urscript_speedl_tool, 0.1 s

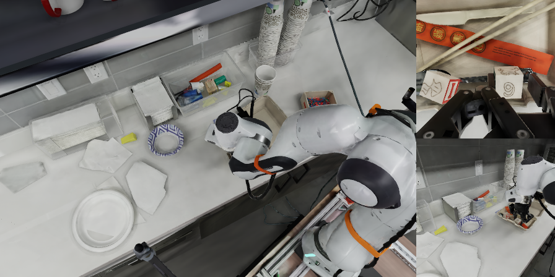R 110 1075 491, 15 97 17, 42 9 -90, 44. Camera 1119, 1 89 46, 100 -1 0

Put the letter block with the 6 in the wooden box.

speedl(in_tool([0.000, 0.000, 0.000, -0.02, -0.02, -0.02]), a=5)
rq_move(245)
